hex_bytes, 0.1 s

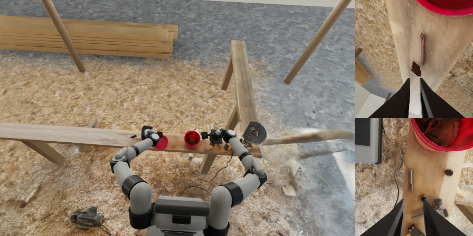R 261 1239 589, -25 97 -1, -6 -1 100, 24. L -213 1268 654, -40 86 30, -5 31 -95, 12. Camera 1357, 2 85 53, 100 -2 0

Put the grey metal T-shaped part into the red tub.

7E1802844800800800B7A800800800800800800DB6
